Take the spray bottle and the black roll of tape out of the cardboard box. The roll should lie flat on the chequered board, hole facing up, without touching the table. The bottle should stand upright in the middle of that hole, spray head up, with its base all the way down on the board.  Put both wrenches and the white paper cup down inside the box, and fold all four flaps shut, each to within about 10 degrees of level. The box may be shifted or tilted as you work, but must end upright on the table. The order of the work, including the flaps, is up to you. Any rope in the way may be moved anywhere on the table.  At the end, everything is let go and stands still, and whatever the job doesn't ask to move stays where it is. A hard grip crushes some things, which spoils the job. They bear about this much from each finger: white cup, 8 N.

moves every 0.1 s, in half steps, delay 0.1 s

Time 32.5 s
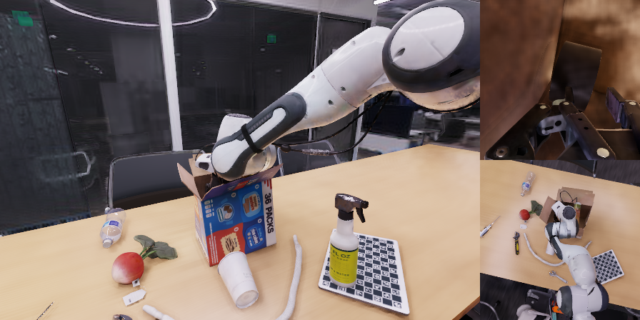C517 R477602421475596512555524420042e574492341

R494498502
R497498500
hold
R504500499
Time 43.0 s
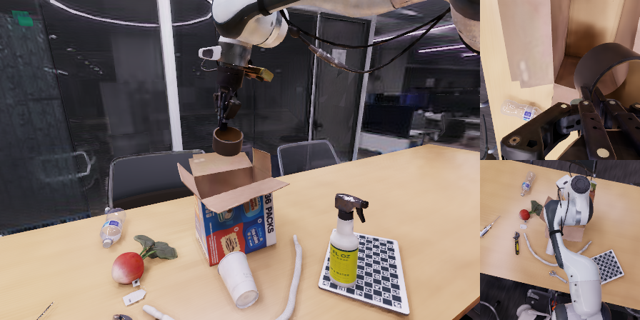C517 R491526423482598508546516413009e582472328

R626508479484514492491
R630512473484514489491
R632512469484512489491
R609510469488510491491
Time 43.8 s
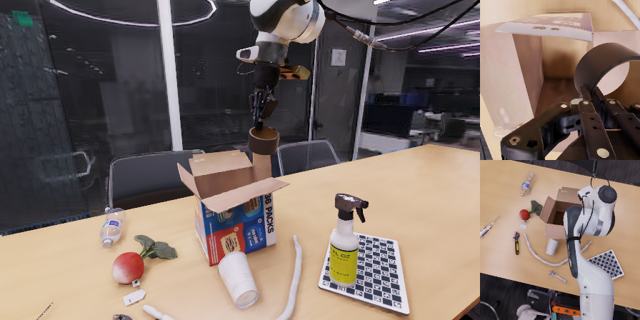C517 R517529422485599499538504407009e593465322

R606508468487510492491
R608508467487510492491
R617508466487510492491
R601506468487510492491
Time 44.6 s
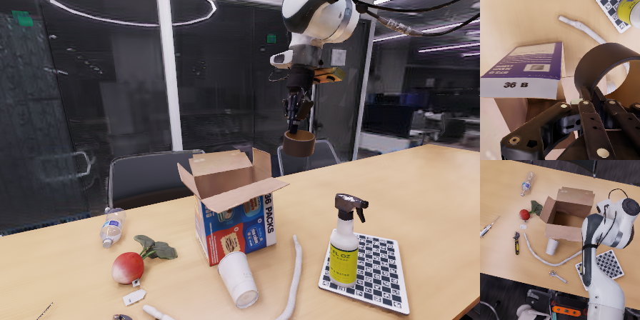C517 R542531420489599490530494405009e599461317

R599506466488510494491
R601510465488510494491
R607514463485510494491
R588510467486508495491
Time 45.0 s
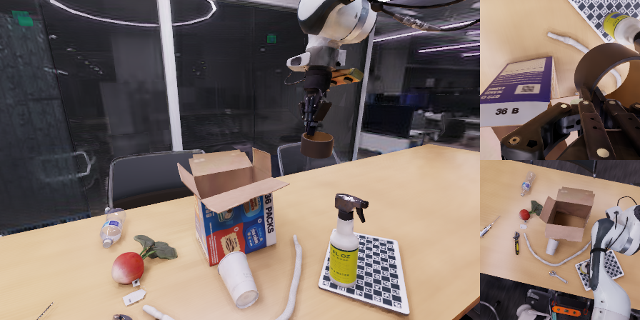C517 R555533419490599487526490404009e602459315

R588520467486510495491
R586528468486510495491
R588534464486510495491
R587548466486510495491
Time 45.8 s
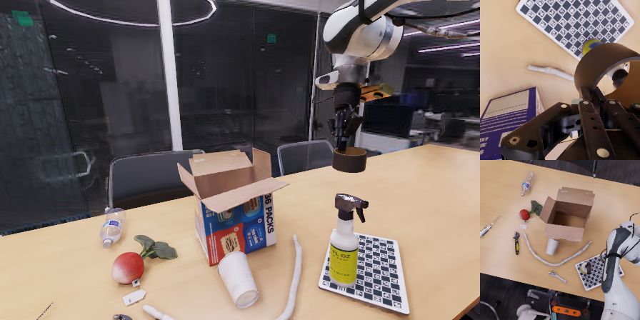C517 R576545415491597477518479404009e606459315

R551590485493508498491
R539572489495506496491
R539576489495506496491
R540578490495506496491
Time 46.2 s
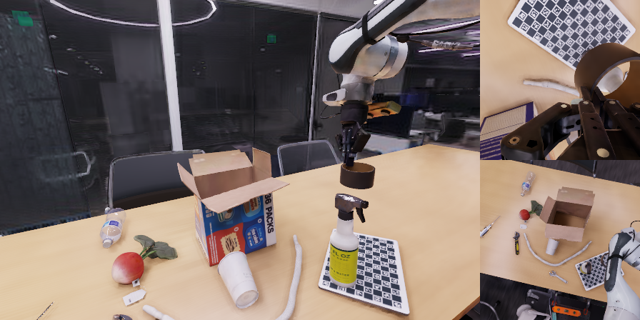C517 R581557414491596475516477404009e607460317

R544586489495506496491
R541574492495506496491
R540578490495506496491
R539582489495504496491
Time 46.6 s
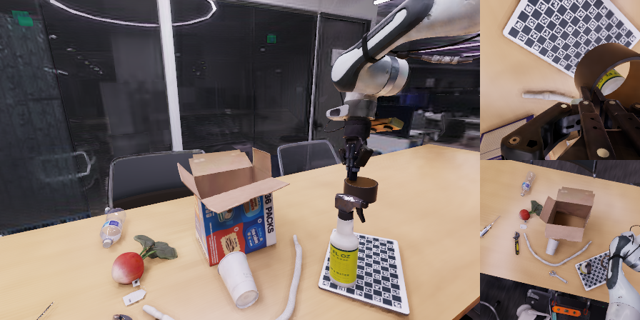C517 R585568414490596473513475404009e608462321

R540590487495504496491
R535574487496504495491
R528578481496502495491
R519580476
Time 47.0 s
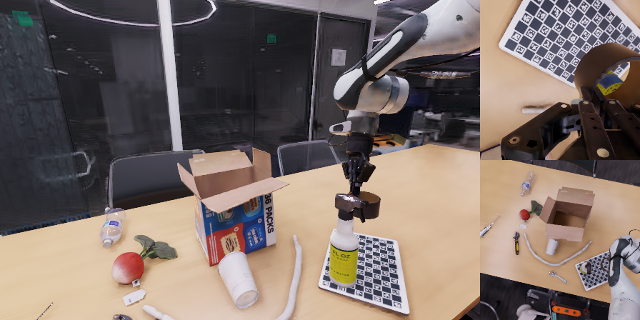C517 R588580413490595472511473404009e609464324

R516588471
R514570472
R511574467e490510513
R505578466e488510514
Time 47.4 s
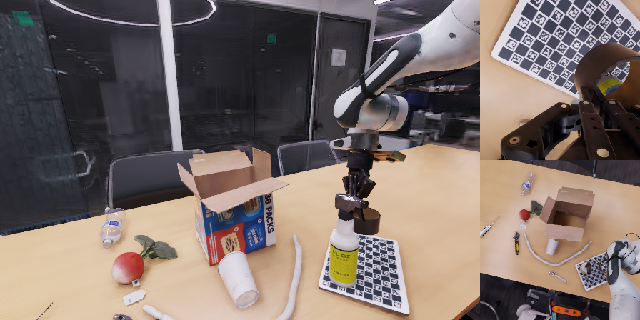C517 R588591411490595472511473404009e609466327

R501582464
R498566467
R499560471
R502552479
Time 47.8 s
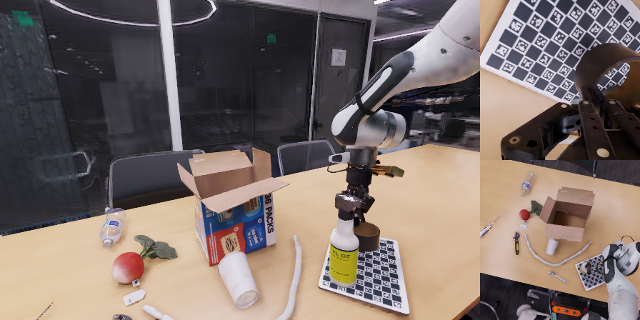C517 R587602407491595472512473404009e608468330

R504546482
R504542482
R504538485
R505532486
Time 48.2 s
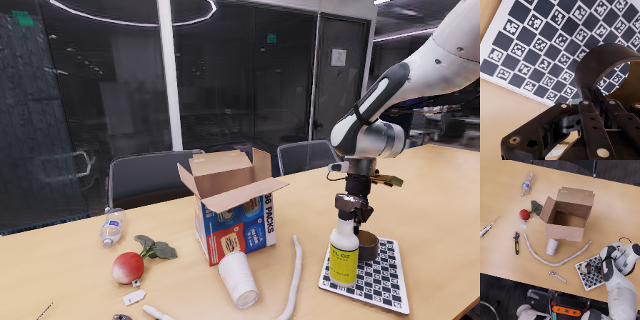C517 R587608406491596472511473404009e607470332

R503528488
R504524489
R504524489
R504522489
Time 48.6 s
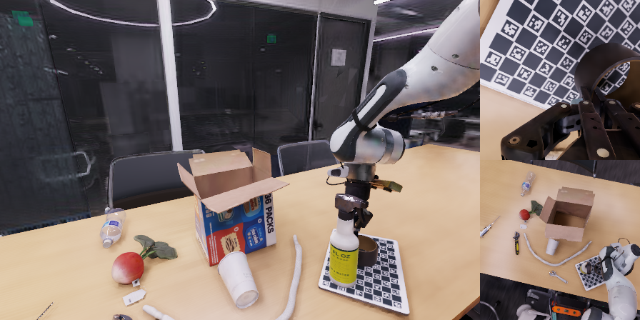C517 R587612406491596472511473404009e607471334

R504518489
R504514489
R504508489
R504506489
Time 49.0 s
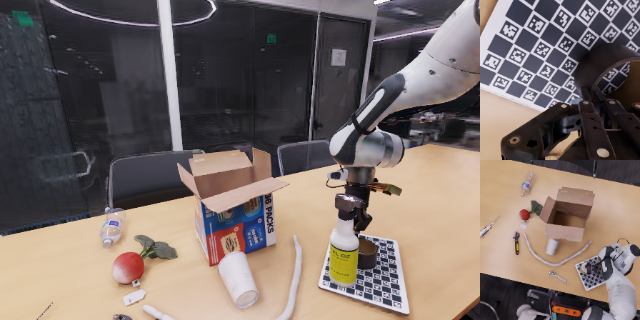C517 R587613406491596472511473404009e607472335

R506504491
R506504491
R504502489
R503502490
R502500493
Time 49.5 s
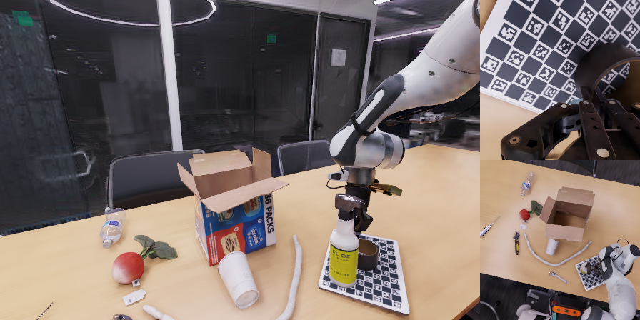C517 R587614406491596472511473404009e607472335

R501500494
R501500494
R501500494
R501500494
R501500494
R501500494
R501500494
R501500494
R501500494498502501522
R502500496498502501522
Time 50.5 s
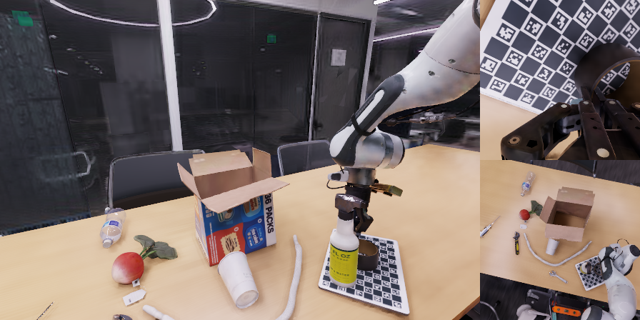C517 R587614405491595471511472405015e607472335

R500500497500502500520
R501496504500500500511
R499494508
R500500500
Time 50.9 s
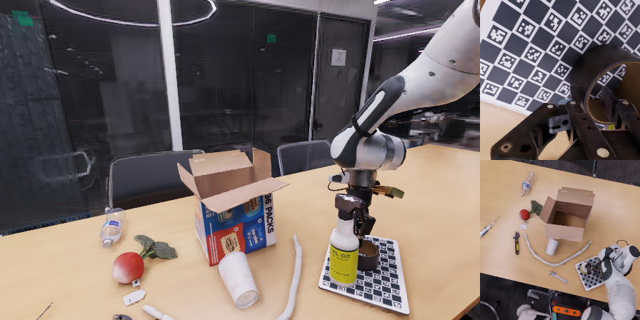C517 R588615404491595470510471405031e607472335

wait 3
R500454500
R500408500502502499500
R500364500504514495525
R499336496506528491525
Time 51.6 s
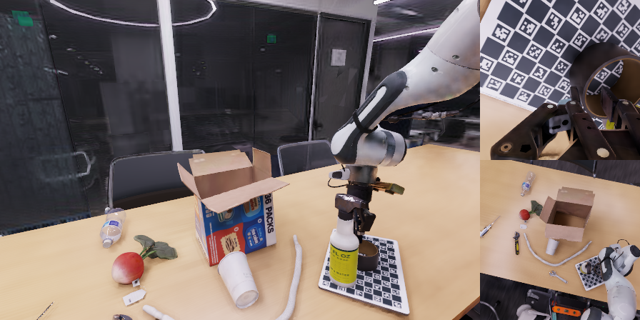C517 R588607405491596472510473404034e607468330

R501326492508540487521
R502328483509546486512
R503334480510550483500
R503340480510552483500
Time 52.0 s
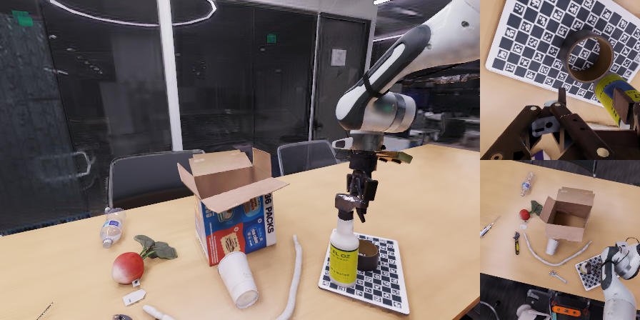C517 R587582406492598479490479403056e607459316

R497352475510552483500
R493364470508552481500
R477390452510552480500
R465412439509554478500
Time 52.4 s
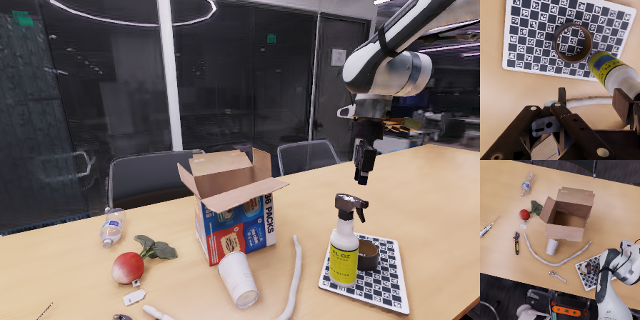C517 R584560404492599487465485408056e607454300

R454444427509548478500
R449466421508542477500
R454482425507538480500
R472492446507528482500
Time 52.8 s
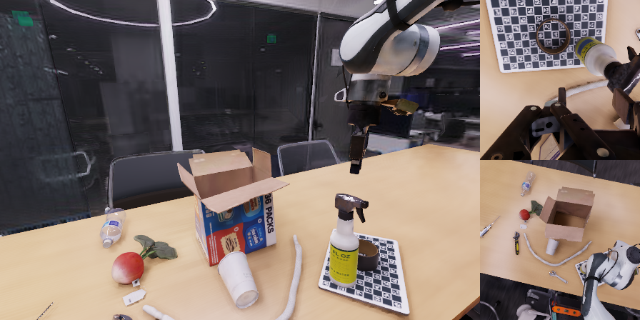C517 R574553393496600491445491417056e606451288

R480496460508524484500
R486498471508522484500
R486498478509520486500
R486498481508516487500
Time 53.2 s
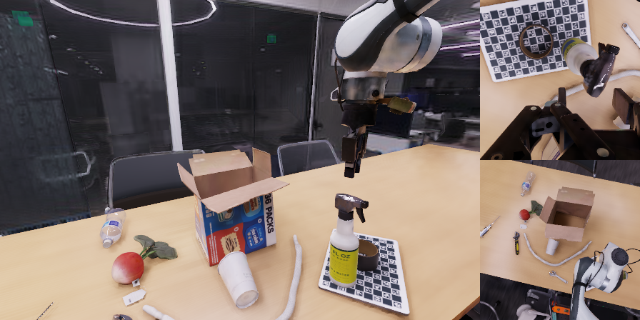C517 R569552386499600492436494423056e606451281

R489496486509514488500
R493496490509512488500
R495496494507512490500
R496496495507510490500
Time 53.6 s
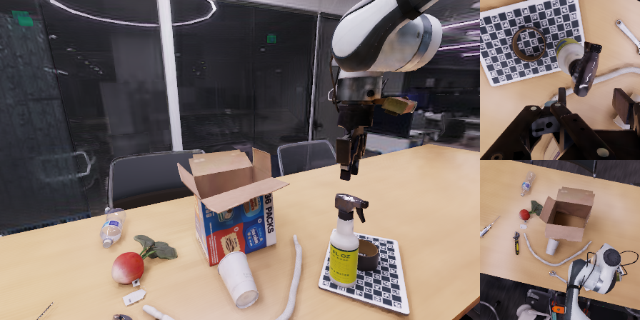C517 R566552383501600494433496426056e606451278

R496498498507510490500
R496498498507510490500
R498498501507508490500
R502498506506506491500
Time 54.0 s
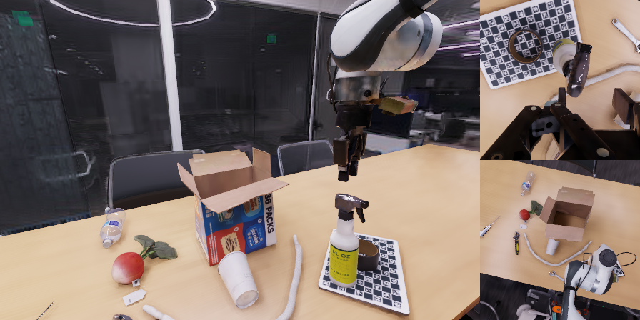C517 R565551381502600494430497429056e606451276

R506498508506504491500
R508498511506504491500
R508498511506504491500
R508498511506504491500
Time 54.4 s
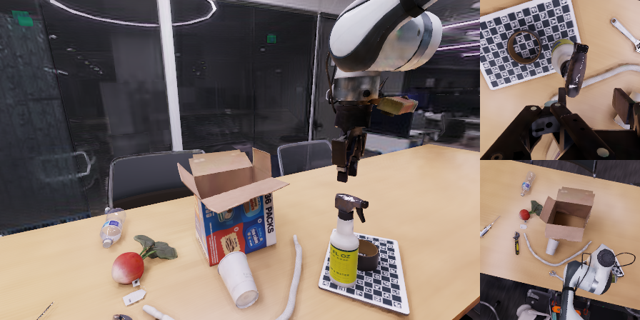C517 R565551380503600495429498429056e606451276

R504498509505502494500
R503498508
R502498506
hold
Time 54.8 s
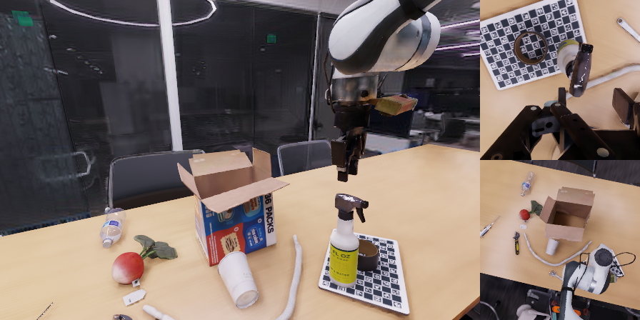C517 R565551381506600497429502430056e605451276

hold
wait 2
R504528502500512500500
R504552502500520500500
R506560501500522500500
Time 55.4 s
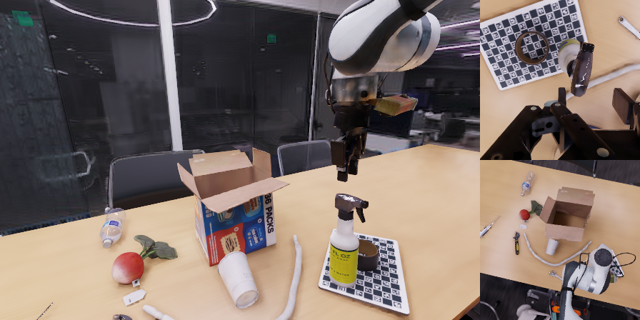C517 R565553382505600498426503433056e605451276

R506566501499518498500
R504562502499514498500
R502556503499512498500
R502546503498510501500
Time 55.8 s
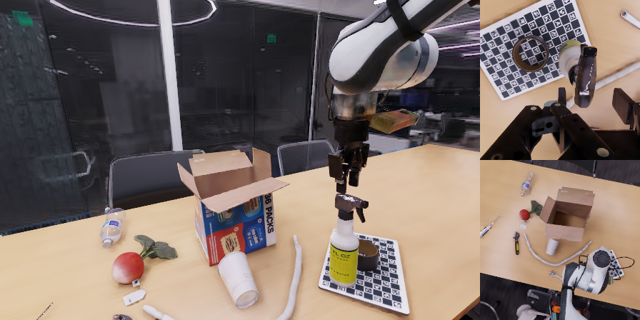C517 R566561382506600498421503439056e605451278

R502540503498506501500
R502534503
R501530502
R501530502
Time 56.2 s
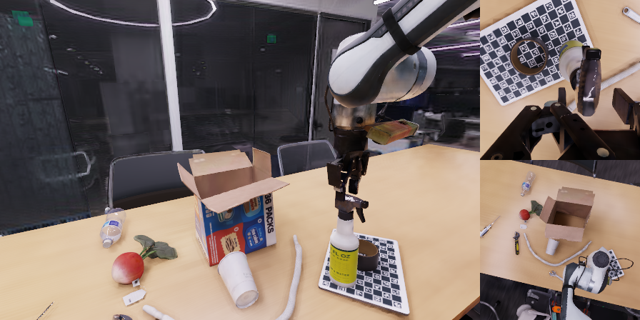C517 R566565382505600498419503441056e604451280

R500530500
R503530500
R503526500
R503520500
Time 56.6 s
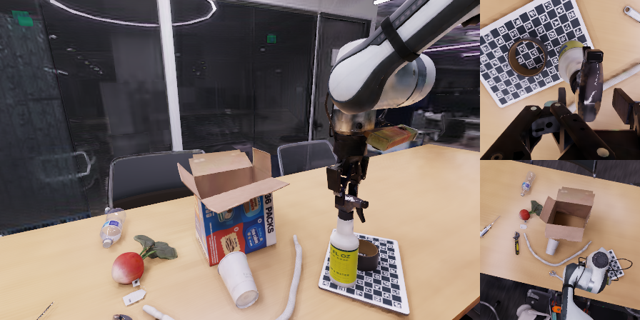C517 R566568381505600498419503441056e604451281

R501514502
R501512502
R501510502499502498460
R501510502499502498460
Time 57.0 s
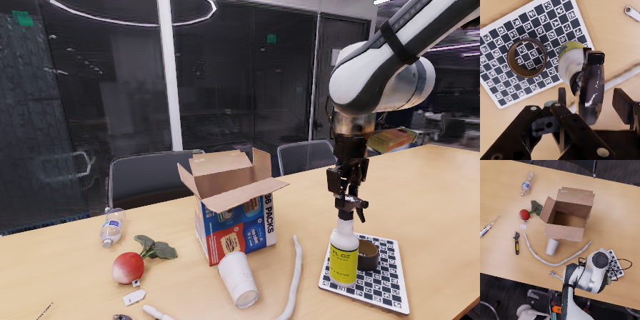C517 R566569381505600497419503441046e604451282

R501508502499500498460
R500504503500500500460
R500500503500500500469
R498498501500500500477
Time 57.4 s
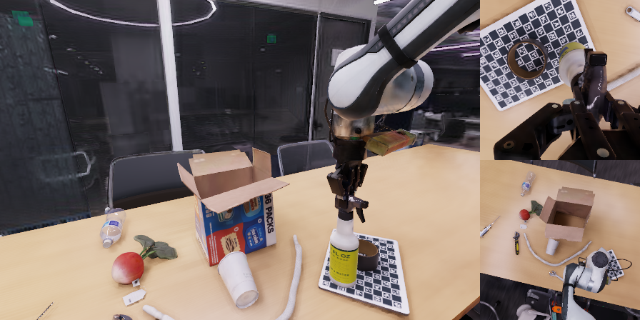C517 R567570382506600497419503441023e604451283

R498498501500500500477
R498498501500500500477
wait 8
R501464502
R501430502501500502490
R504402499503502500490
R511384494504502502490
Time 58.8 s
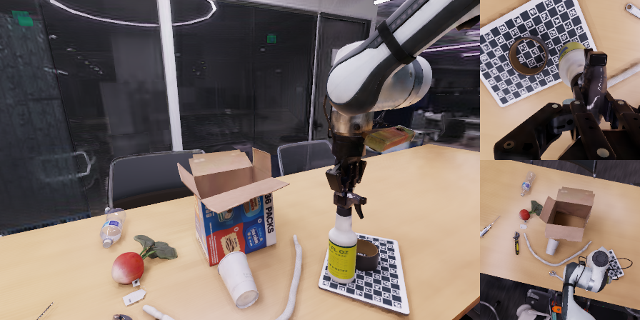C517 R566565384505600498419504442023e604451281

R535406494508504504490
R556434495512506506490
R575470497514506509490
R581494495514506509490
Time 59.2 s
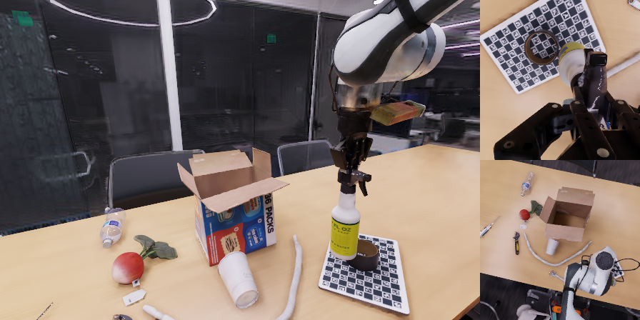C517 R571553386505600505417507445023e605451275

R572508494514504509490
R549508489512502509490
R538506487510500507490
R529502489510498507490
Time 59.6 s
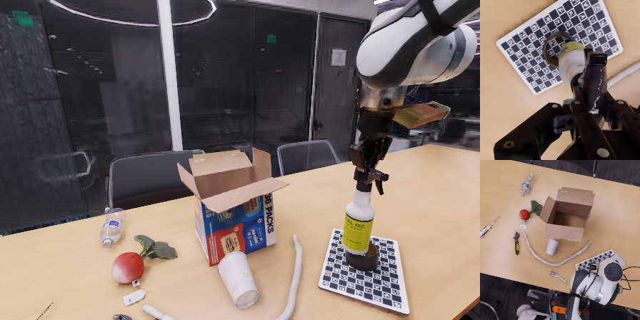C517 R581554388503599510414508449023e606451270

R527500490510498507490
R527500490510498507490
R526500491508498507490
R524500489508498507490
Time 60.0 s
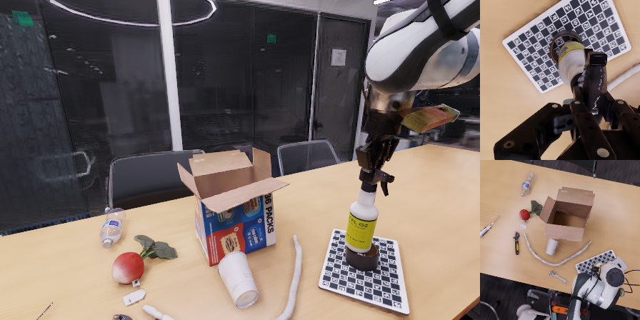C517 R584555389503599514414509450023e607452268

R522500489508498507490
R522500489508498507490
R516500488508498507490
R510498487505498506490
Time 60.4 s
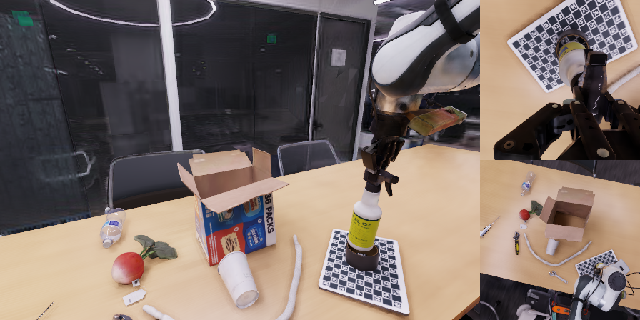C517 R587555390502599516413510451023e607452267

R505498486505496506490
R502496486502496506490
R502496486502496506490
R502496486502496506490
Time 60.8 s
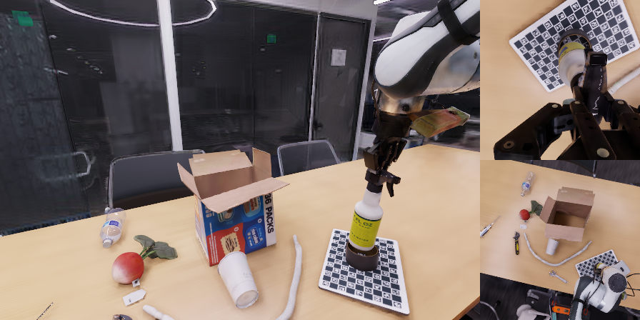C517 R588555389502599517413510451023e607452266

R500496487502498506490
R500496490
R497498492
R498500497
